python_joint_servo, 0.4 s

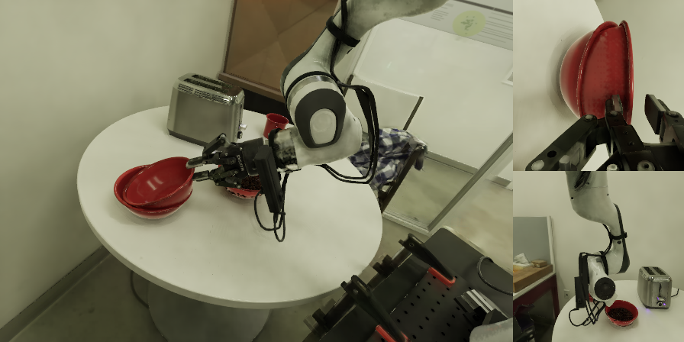R joints -9 40 13 -126 120 133 -81, 567 187 120, 51 73 -45, 25 38 89, 28. Camera 174 413 455, 57 -60 -56, -59 -78 23
arm.servo_j([-0.156, 0.691, 0.225, -2.201, 2.096, 2.318, -1.421])
arm.gripper.move(0.028)

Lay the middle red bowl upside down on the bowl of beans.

arm.servo_j([-0.147, 0.691, 0.217, -2.196, 2.096, 2.327, -1.417])
